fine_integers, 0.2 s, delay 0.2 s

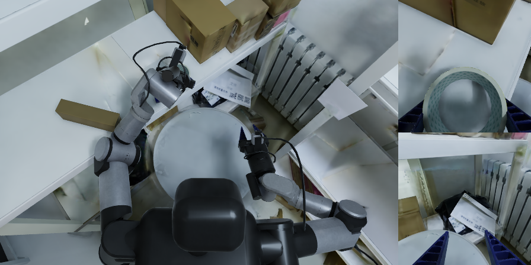R 442 -210 388, 95 18 -24, 18 -98 0, 50. L 616 76 533, 67 -15 -72, -35 -93 -12, 87. Camera 48 -12 1430, 34 1 -94, 0 -100 -1
44241,-20994,38780,-23821,-2255,-18619,5001,61618,7564,53295,28428,-5848,11614,8657

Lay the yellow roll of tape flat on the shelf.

44253,-21016,38772,-23824,-2242,-18617,4982,61898,7889,52371,28443,-5797,11637,4616
